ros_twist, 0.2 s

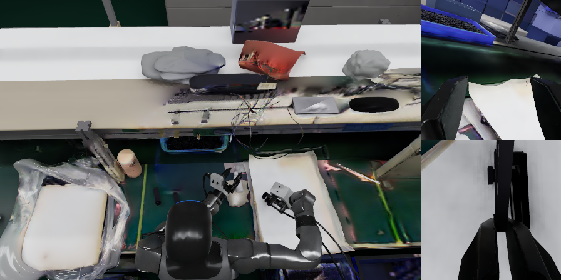R 197 -333 93, 18 23 -96, 80 -60 1, 7. L 316 -155 152, 79 -62 5, -58 -71 39, 49. Camera -96 -29 1101, 51 -3 -86, -4 -100 1

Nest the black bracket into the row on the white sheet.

right_twist: {linear: {x: -0.031, y: -0.033, z: -0.029}, angular: {x: -0.34, y: 0.25, z: 0.15}}
right_gripper: {position: 0.000}
left_twist: {linear: {x: 0.000, y: 0.000, z: 0.000}, angular: {x: 0.00, y: 0.00, z: 0.00}}
left_gripper: {position: 0.050}
